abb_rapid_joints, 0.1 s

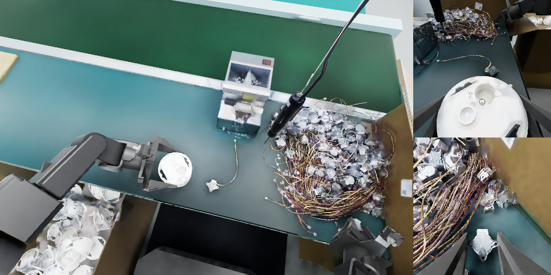R joints 4 5 -9 -89 -6 -14 29, 419 -350 21, 78 -33 -53, -39 -92 0, 36. L joints 36 -29 -41 50 -6 -68 36, 450 144 56, 8 -95 -31, -100 -9 1, 90. Camera 319 25 619, 39 10 -92, 23 -97 0
T_ROB_R: MoveAbsJ [3.6,5.0,-8.9,-89.4,-5.9,-14.1,28.7], vmax, fine, tool0;
T_ROB_R: g_MoveTo 35.9;
T_ROB_L: MoveAbsJ [36.2,-28.6,-41.3,50.1,-6.2,-67.8,36.2], vmax, fine, tool0;
T_ROB_L: g_MoveTo 89.5;

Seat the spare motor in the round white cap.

T_ROB_R: MoveAbsJ [4.1,4.8,-8.7,-91.7,-5.3,-14.4,30.6], vmax, fine, tool0;
T_ROB_R: g_MoveTo 29.8;
T_ROB_L: g_MoveTo 81.9;
